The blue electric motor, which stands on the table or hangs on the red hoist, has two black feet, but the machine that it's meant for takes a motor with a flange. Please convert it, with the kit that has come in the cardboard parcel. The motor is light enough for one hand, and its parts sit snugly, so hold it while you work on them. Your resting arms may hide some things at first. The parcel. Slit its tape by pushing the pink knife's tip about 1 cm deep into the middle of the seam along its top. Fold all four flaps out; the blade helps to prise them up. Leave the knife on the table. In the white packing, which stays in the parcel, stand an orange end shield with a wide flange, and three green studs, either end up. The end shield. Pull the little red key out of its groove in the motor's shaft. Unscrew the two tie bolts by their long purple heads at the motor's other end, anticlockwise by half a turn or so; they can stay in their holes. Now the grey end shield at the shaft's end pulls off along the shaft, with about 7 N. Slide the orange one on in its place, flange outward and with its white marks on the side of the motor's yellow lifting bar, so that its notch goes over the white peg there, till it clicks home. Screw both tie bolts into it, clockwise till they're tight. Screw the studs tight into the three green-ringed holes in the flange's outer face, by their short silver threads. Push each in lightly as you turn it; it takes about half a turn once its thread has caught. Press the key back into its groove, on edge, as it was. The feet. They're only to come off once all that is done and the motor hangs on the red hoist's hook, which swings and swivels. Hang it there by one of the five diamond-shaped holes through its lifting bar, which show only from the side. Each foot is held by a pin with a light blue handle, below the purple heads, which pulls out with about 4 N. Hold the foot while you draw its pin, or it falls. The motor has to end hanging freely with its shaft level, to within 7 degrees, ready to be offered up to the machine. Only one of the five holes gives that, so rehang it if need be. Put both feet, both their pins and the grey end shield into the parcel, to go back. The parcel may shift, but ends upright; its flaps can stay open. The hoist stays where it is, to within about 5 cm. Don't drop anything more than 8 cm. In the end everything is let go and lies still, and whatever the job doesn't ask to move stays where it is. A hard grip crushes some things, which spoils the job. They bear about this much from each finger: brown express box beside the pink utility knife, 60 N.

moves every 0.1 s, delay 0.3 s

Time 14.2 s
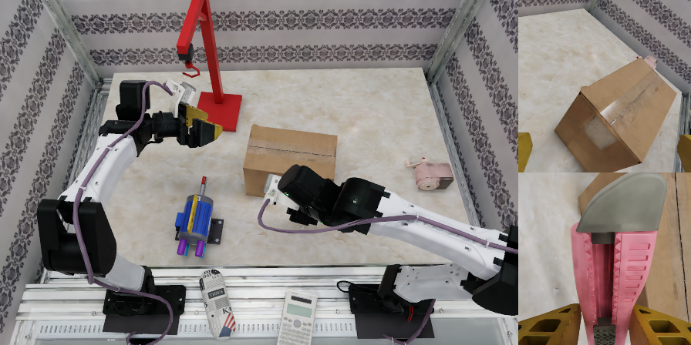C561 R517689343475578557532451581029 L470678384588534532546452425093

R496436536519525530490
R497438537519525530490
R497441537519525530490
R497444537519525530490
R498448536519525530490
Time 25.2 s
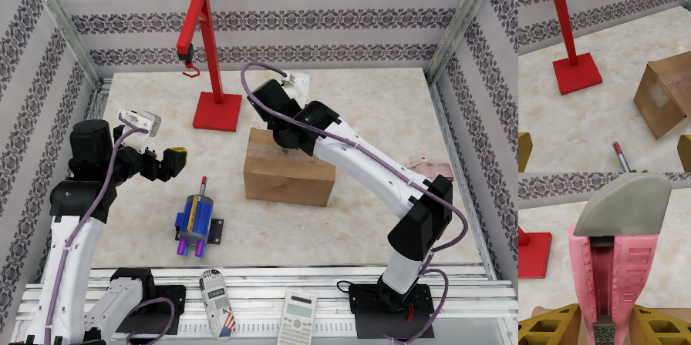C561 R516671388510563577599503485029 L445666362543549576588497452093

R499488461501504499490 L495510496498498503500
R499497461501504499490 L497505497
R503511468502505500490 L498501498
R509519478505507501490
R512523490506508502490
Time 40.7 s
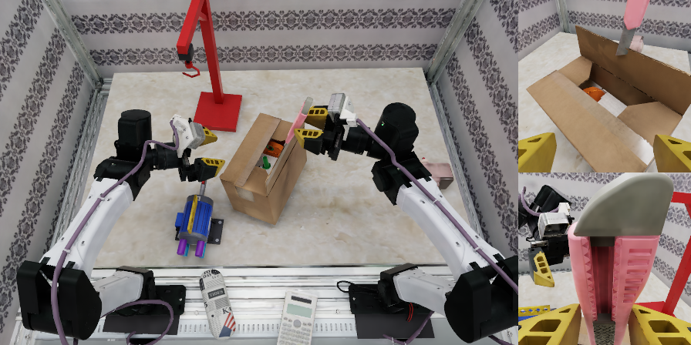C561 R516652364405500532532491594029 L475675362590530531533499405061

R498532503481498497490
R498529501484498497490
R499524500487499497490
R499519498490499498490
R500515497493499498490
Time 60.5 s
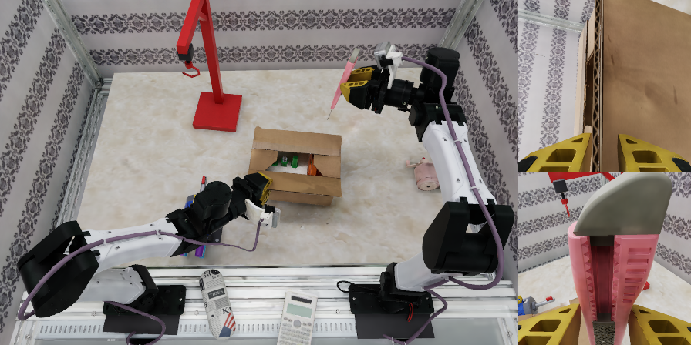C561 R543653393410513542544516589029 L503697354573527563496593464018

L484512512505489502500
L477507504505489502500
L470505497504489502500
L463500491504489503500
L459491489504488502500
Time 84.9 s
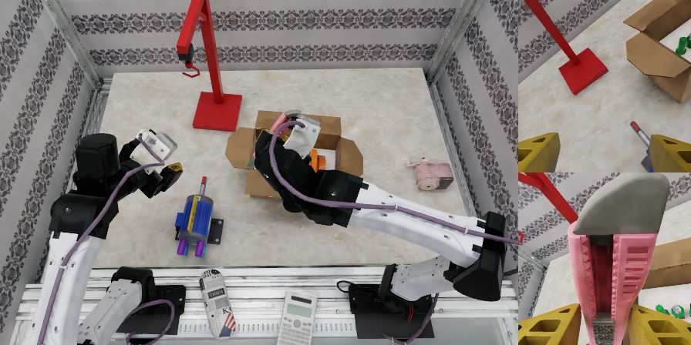C561 R506661362481537591588548499029 L447669356541552575574529439056

R545516477481494496490
R545520476481494496490
R543523475481494496490
R544527474481493495490
R533526478484493495490
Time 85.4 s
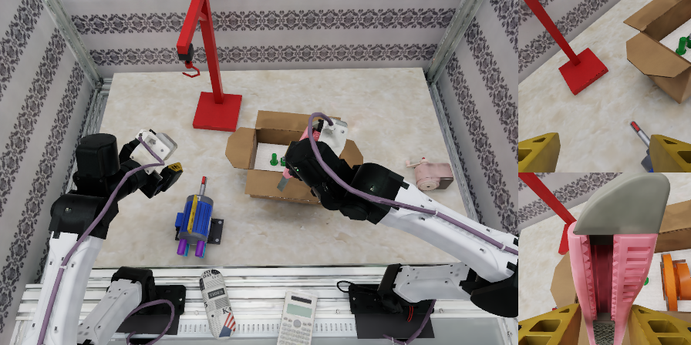C561 R522666356480556580591541493029 L447669356541552575574529439056

R532532478484492493490
R532534477483492493490
R538537476482492493490
R530530478485492495490
R528531477485491496490
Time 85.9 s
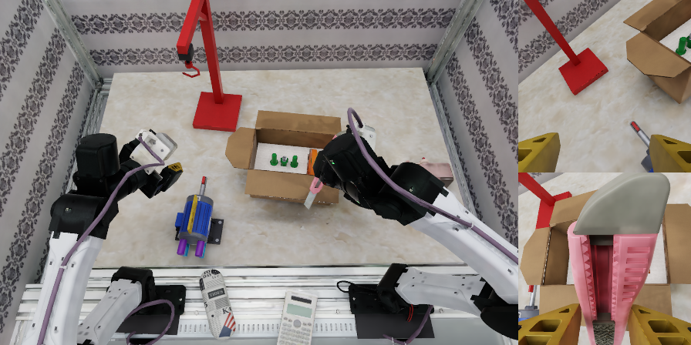C561 R536670351480570569592537489029 L447669356541552575574529439056

R528533477484490496490
R534537476483491495490
R525531478486491496490
R522532477485489497490
R523534478484489498490
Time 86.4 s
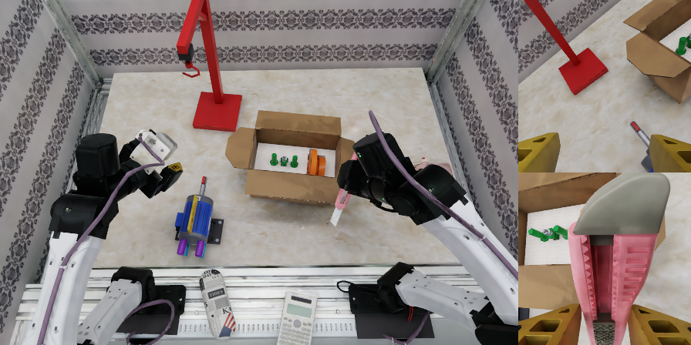C561 R550679347484581556595529485029 L447669356541552575574529439056

R530538478483490497490
R521532478486490498490
R517532478486488499490
R518534480485488500490
R524540481482490499490
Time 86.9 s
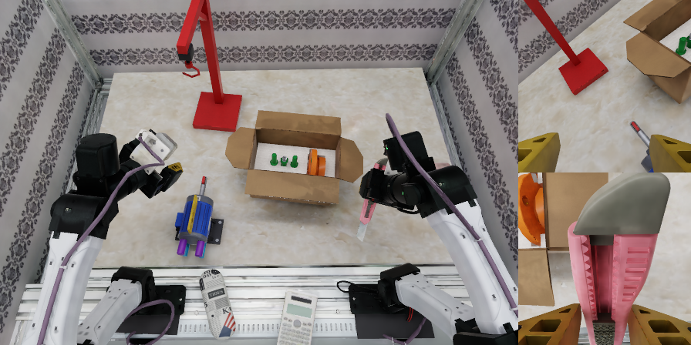C561 R563689343489590542597519483029 L447669356541552575574529439056

R516534482485490500490
R513536484484489500490
R514538486483490500490
R519542486482491500490
R512533488486493501490
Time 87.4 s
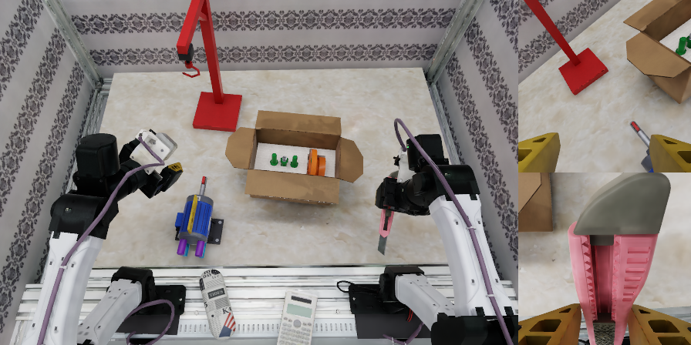C561 R573699340493596526598511487029 L447669356541552575574529439056

R512533492488493500490
R513536498488493499490
R516542498485494498490
R515541499485495497490
R512534500488495497490
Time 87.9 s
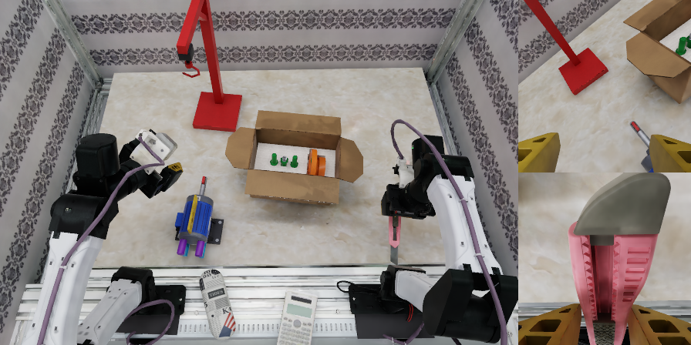C561 R579710338494599508599507492029 L447669356541552575574529439056

R509528499490496498490
R507524497491497498490
R505520495492498499490
R504515494494499499490
R502513493494499500490
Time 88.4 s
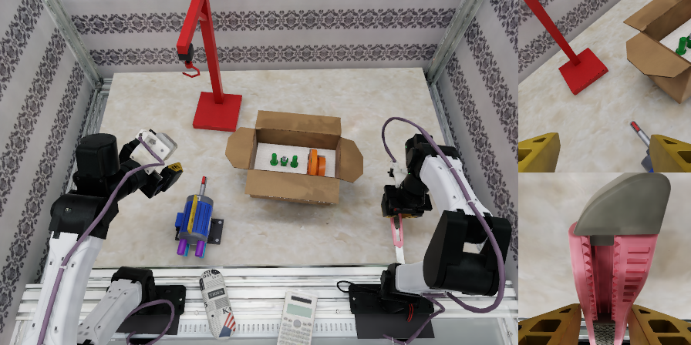C561 R585724341498600490600502497029 L447669356541552575574529439056

R501511493494499500490
R501512493493499500490
R501511494494499500490
R501509494494499500490
R500506494496499500490
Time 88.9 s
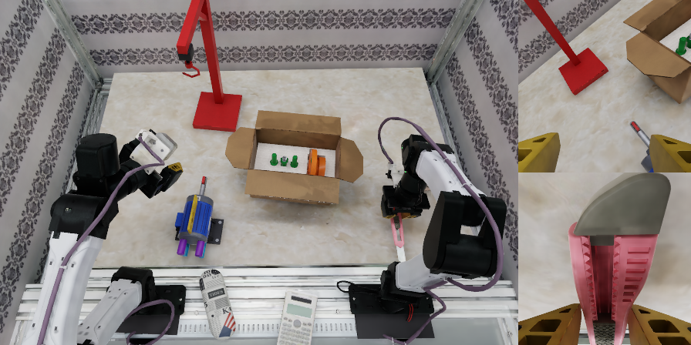C561 R586729343500599485600499498029 L447669356541552575574529439056

R499503494497499501490
R499501494
R498501493
R498501493497499501490
R498501493497499501490
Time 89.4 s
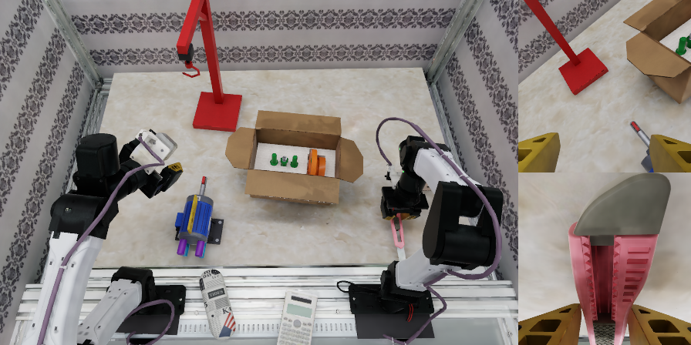C561 R587731343502598482600498498029 L447669356541552575574529439056

R498501493497499501490
R498501493497500501490
R498501493497500501490
R498501493
R498501493
R498501493
R498500493
R498501494
R499501495
R499501496
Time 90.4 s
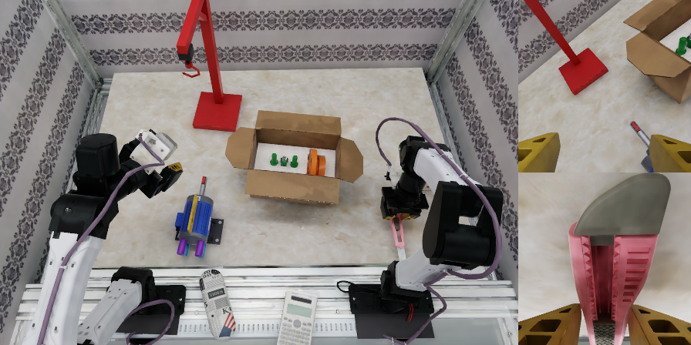C561 R587731343502598481600498499029 L447669356541552575574529439056

R499501497
hold
hold
hold
hold
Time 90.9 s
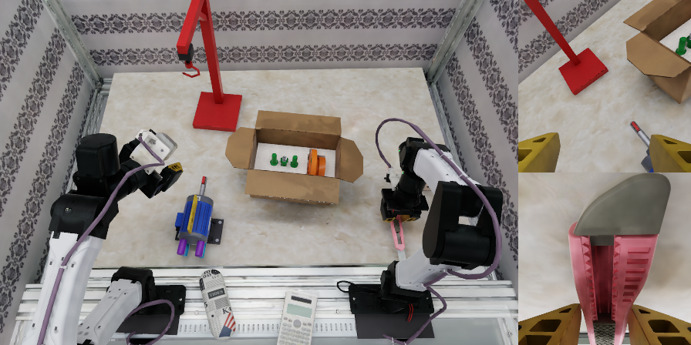C561 R587731341501598479600499499029 L447669356541552575574529439056

R500503501
R500506501
R500511502
R500515504
R501517507503500500490
R502518511505500499490
R502513513506500499490
R502509514507500499490
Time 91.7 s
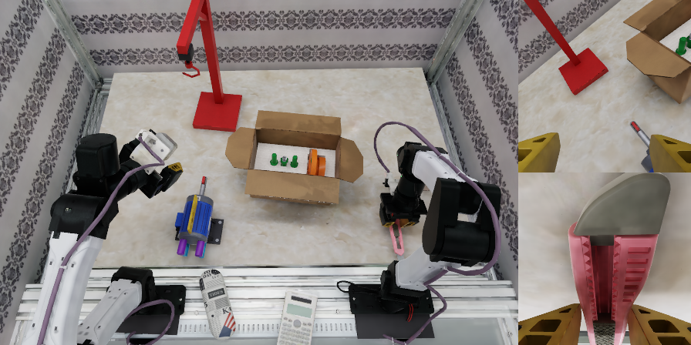C561 R586734338501597475600499499029 L447669356541552575574529439056

R502505514507500499522
R502503513506500499522
R502502512505500499520
R502502512505500499500
R501502510504500499500
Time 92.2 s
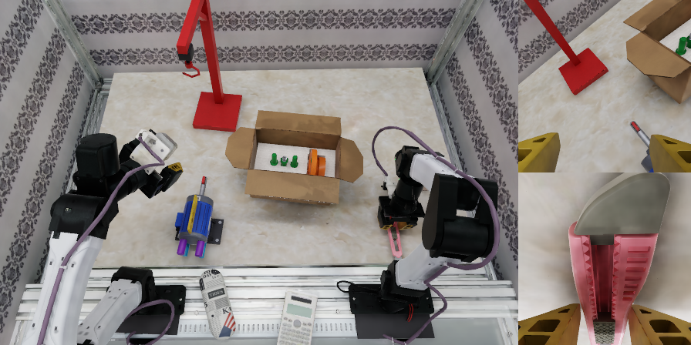C561 R586738338501597475600499499039 L447669356541552575574529439056

R501501508503500500500
R501500505
R500494503
R500488502
R500477501
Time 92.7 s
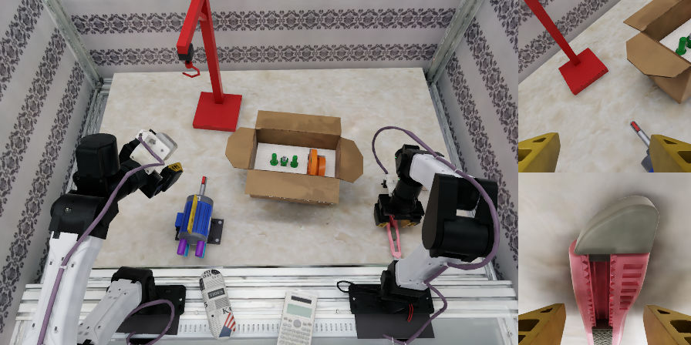C561 R587738341501598478600499499050 L447669356541552575574529439056

R500465501
R500462498
R499464495
R499475491
R499483490
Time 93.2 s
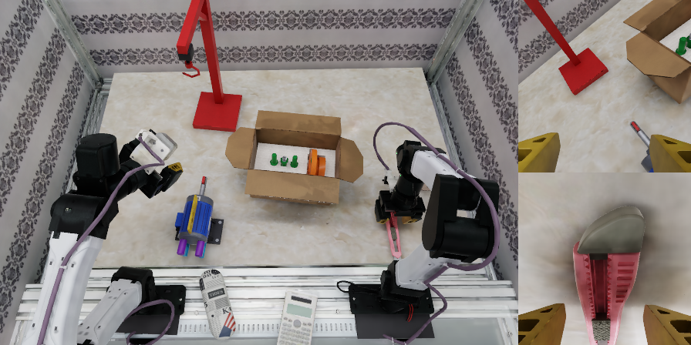C561 R587735343501598480600498499050 L447669356541552575574529439056

R499487492
R499487494
R500488495
R500490497
R500493498
